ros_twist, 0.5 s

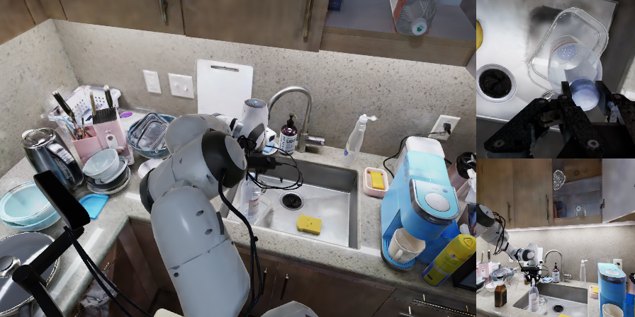R 661 198 96, 0 0 -100, -29 96 0, 31. Camera -107 -10 977, 67 23 -70, 33 -95 0

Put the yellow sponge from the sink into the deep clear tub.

twist: {linear: {x: -0.002, y: -0.009, z: 0.059}, angular: {x: 0.00, y: 0.01, z: -0.07}}
gripper: {position: 0.087}
